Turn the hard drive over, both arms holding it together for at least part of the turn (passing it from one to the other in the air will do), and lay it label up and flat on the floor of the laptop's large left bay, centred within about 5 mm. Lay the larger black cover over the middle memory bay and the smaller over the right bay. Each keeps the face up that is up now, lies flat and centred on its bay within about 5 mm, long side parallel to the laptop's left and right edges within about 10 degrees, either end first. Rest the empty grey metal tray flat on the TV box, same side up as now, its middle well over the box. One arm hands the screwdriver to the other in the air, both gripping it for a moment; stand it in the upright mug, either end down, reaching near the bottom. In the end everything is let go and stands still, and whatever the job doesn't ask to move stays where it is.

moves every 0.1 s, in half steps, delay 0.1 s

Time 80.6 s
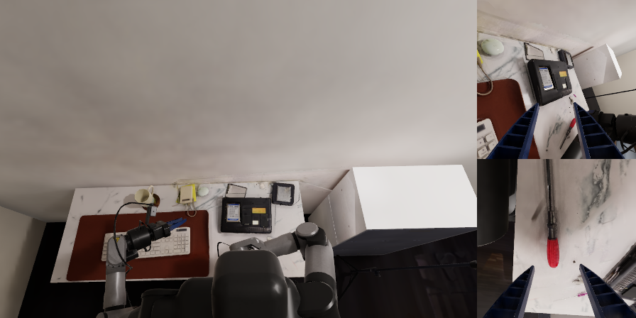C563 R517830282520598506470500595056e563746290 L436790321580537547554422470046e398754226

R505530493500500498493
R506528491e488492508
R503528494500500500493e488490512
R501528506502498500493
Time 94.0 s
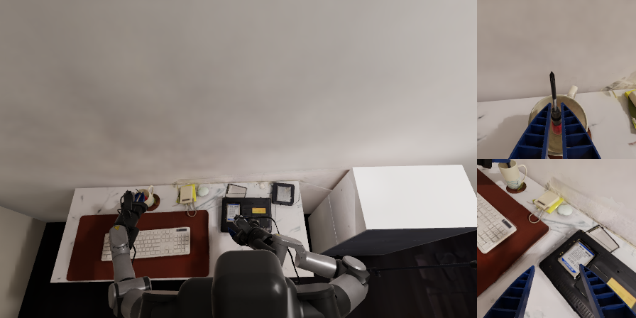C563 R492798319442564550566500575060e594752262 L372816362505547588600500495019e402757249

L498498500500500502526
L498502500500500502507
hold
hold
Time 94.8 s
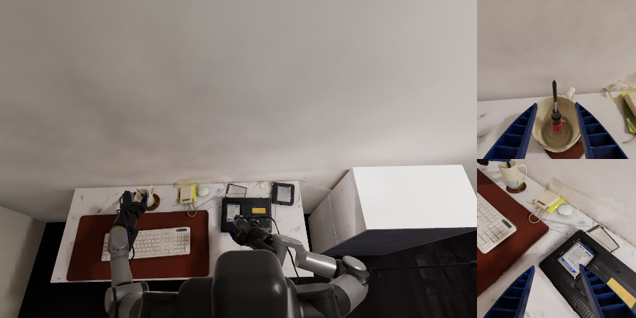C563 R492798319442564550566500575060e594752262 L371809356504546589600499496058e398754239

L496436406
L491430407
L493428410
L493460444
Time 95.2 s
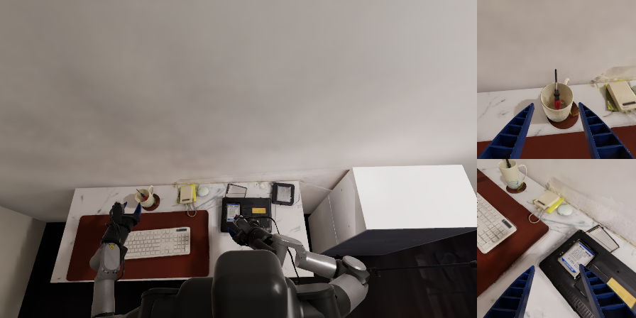C563 R492798319442564550566500575060e594752262 L371794338505546589600500495059e392747219

L495490481
hold
hold
hold
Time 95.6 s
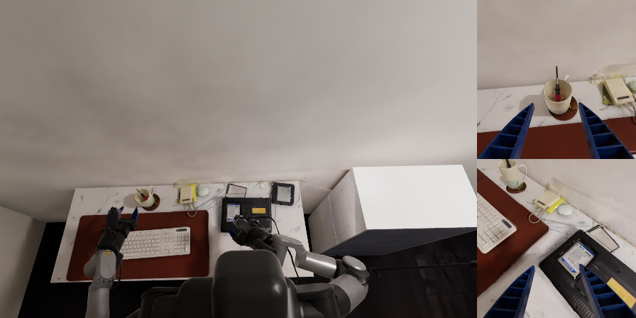C563 R492798319442564550566500575060e594752262 L371793335504547588600500495059e392744214

hold
hold
hold
hold
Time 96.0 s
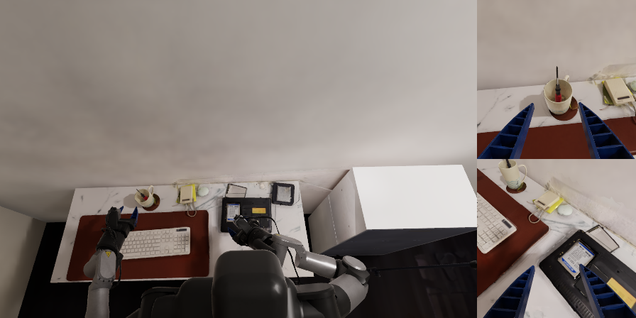C563 R492798319442564550566500575060e594752262 L370793336504546588600501495059e391744214

hold
hold
hold
hold
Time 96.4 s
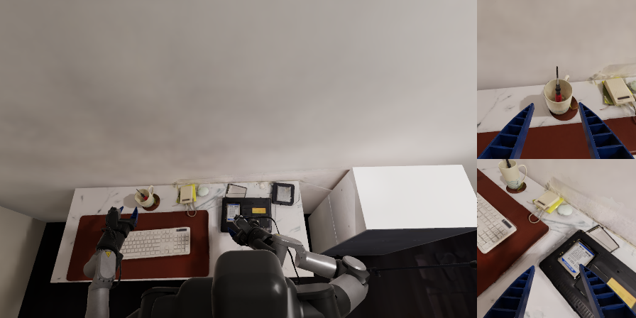C563 R492798319442564550566500575060e594752262 L370793336504547588600501495059e391744214

hold
hold
hold
hold
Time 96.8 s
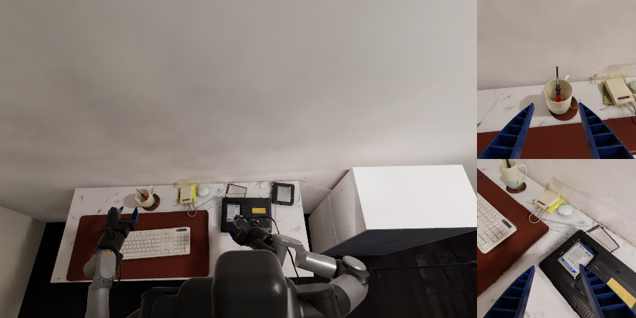C563 R492798319442564550566500575060e594752262 L370793336504547588600501495059e391744214

done
